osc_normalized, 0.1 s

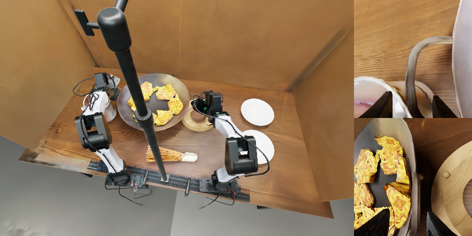R 411 -109 185, 65 54 -54, 4 -74 -68, 33. L 466 391 188, 62 25 -74, -10 -91 -40, 32. Camera -164 -45 984, 51 3 -86, 6 -100 0

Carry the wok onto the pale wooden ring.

[0.015, 0.009, -0.011, 0.001, -0.007, 0.002, 0.35, 0.012, 0.004, -0.012, 0.000, 0.000, 0.000, 0.35]
